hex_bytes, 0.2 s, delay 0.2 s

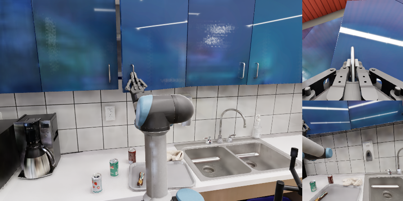R -98 120 1141, -24 -87 44, 87 0 49, 8. Camera 784, 0 22 98, 100 0 0

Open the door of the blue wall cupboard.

8828047B682C7F4858FF4
